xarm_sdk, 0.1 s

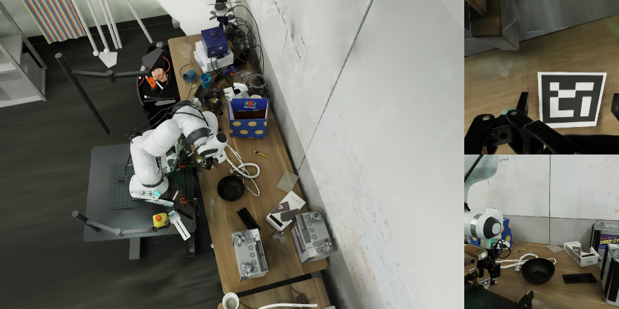R 288 196 24, -30 3 -95, 12 99 0, 84. Camera 378 -762 1980, 3 46 -89, 100 -8 0
arm.set_servo_cartesian([287.6, 195.7, 24.3, -179.7, -17.7, 173.1])
arm.set_gripper_position(844)

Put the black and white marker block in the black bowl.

arm.set_servo_cartesian([287.3, 196.5, 14.9, -179.8, -17.7, 173.2])
